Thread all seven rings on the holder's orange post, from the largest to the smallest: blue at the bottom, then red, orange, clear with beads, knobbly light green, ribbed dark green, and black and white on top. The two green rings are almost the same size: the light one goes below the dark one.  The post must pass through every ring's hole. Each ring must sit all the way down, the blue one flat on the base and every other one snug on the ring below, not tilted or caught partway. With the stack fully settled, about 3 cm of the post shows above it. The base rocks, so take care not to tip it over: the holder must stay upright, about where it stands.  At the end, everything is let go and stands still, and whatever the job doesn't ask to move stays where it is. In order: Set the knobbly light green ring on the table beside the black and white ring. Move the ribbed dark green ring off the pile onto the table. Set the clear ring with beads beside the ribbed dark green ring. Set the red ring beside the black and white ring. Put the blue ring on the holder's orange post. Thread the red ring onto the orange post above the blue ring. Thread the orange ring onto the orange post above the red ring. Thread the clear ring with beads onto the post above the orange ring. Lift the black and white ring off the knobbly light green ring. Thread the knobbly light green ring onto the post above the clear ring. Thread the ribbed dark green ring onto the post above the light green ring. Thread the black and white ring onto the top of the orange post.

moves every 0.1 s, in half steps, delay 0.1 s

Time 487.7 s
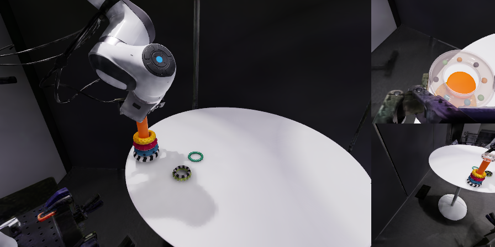C529 R454571407463563568589503545083e396456315

R505536498493500495490
R504538499496498494490
R506554502498498495490
R508566507498498495490
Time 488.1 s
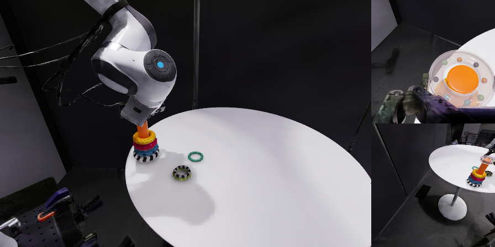C529 R454575407463565567589505545083e399457317

R507568509498498493490
R507566509500498494490
R506556506500498494490
R506548506500500494490
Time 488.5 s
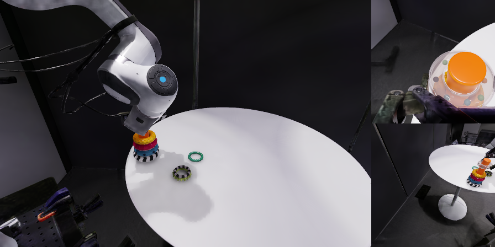C529 R454584407462565566589505545083e403459321

R507538505500500494490
R507532505500500494490
R505528504500498494490
R505524504500498494490
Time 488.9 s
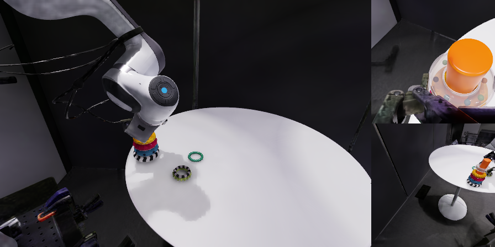C529 R455589407462565566589505545083e406461324

R503524503498498493490
R503524503498500493490
R503520503500500494490
R501516503500500494514
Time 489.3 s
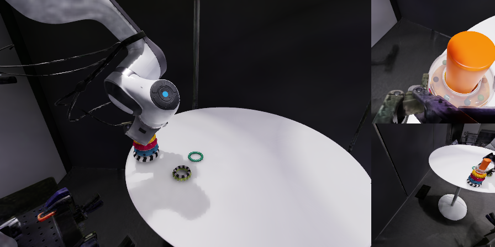C529 R455591408462565566589506545083e407461325

R504512501501498492505
R504508501501498492505
R504506501500498494500
R502508501500500494500
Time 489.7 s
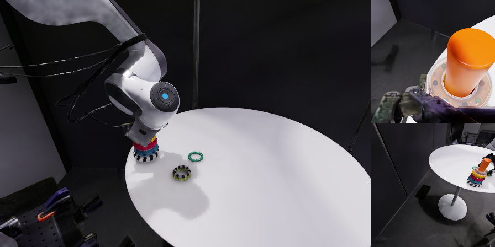C529 R455591408463565566589505546089e408462325

R502508501
R501506498
R499504496
R500502494
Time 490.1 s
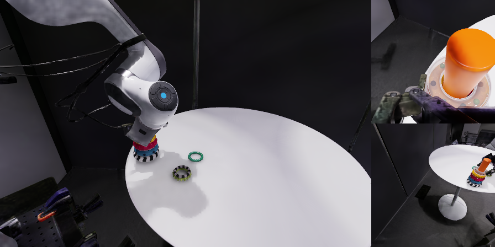C529 R455592408464566566589503546089e408462326

R500502494
R500502494
R499502496
R497500497
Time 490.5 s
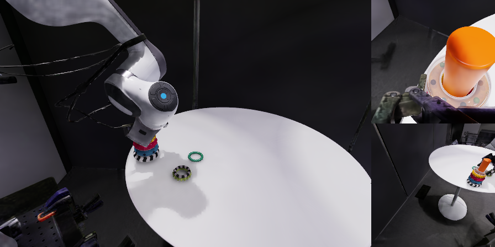C529 R456592408464566566589502546089e408462326

R496498499
R496496501
R497496501
R498496499
R498496499
R498496499
R498496499
R498496499
R498496499
R498496499
R505492485
R513488471
R532486452486500493500
R546486436473498486500
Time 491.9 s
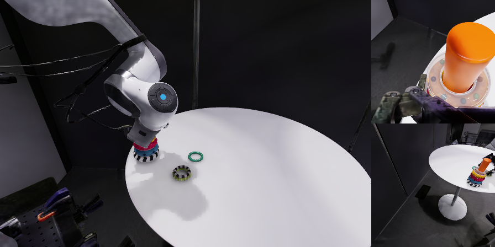C529 R457592405465567566589502545089e407461324

R559494430462498482500
R564500434457500478500
R568512439455500478500
R573522445454500479500
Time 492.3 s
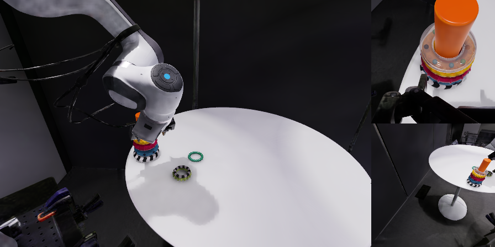C529 R466592395473581551589501545089e405460322

R575532450454500479491
R581536457453500477491
R584546460453500477493
R587554463453500477500
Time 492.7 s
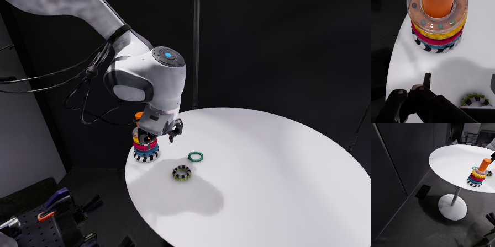C529 R476595386484593532589500545079e405460323

R586560467454500479500
R580560473458500481500
R571554481464500483500
R560552487471500485500
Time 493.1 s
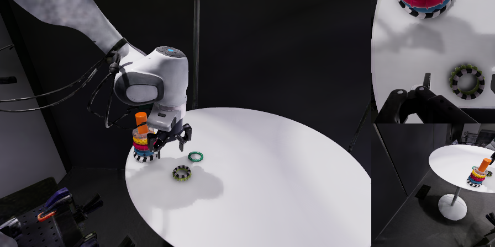C529 R484601381492599515589501546079e408462327

R550548492478500490500
R543542494482500491500
R540536495484500492500
R537532496486500493500
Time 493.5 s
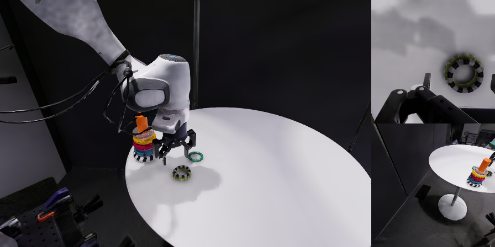C529 R488607378496600506589501545079e412466332

R535528498487500493500
R533528497487500493500
R533528497487500493500
R530526498487500493500
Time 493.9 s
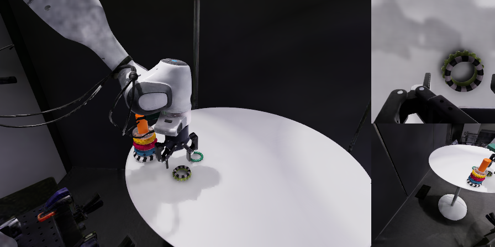C529 R490609378497600503589501545079e413467334

R528520499489498494500
R525516502491498495500
R523512502491498495500
R523508502491498495500
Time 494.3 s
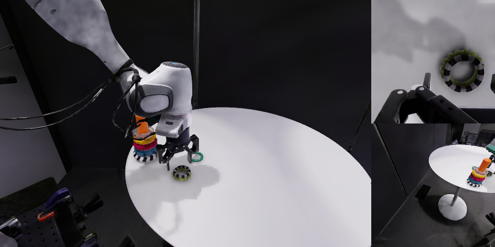C529 R491611378498600502589501545079e414468336

R523508502493498495500
R518508502495500496500
R512508502
R506506500
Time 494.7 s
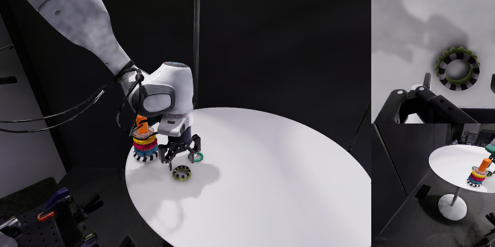C529 R493612378500600499589501545079e414469337

hold
hold
hold
R498496499
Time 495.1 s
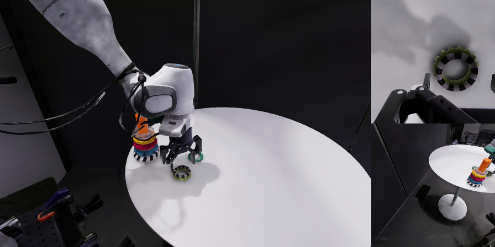C529 R494613378500600498589501545079e415470338

R498496499
R498496499
R496496499
R496496499
R496496499
R496496499
R497508497
R497520497501500503500
R497528497
R497534497502500505500
R497534497
R498530499
R501524504
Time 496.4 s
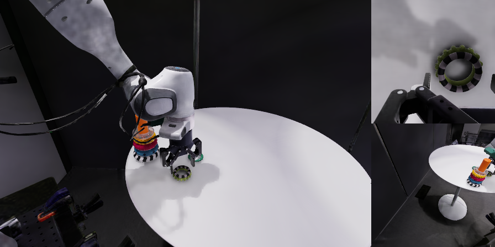C529 R493615377499600497590502544079e416471339

R500520506
R499516508
R499514508
R502514507
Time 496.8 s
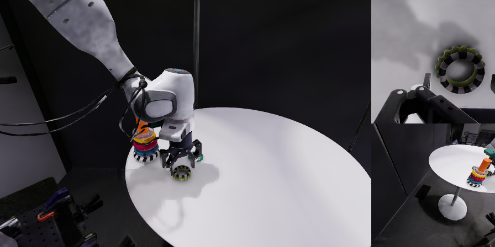C529 R493616376499600497590502544079e416472339

R502514507
R502512505
R503508503
R503504503500498500460
